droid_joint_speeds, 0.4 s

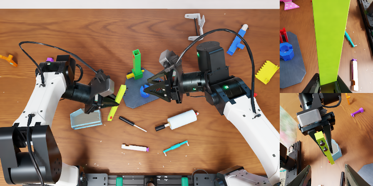R joints 22 81 62 -24 -59 -11, 276 8 274, 5 93 -36, 87 -22 -43, 36. L joints 2 95 65 -73 58 90, 255 119 179, -8 -85 -53, -98 -4 21, 14. Camera 29 36 909, 33 0 -94, 0 -100 0

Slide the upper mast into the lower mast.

[0.04, 0.14, 0.06, 0.11, -0.18, -0.43, 0.61, -0.01, -0.01, 0.00, 0.01, 0.00, -0.01, 1.00]
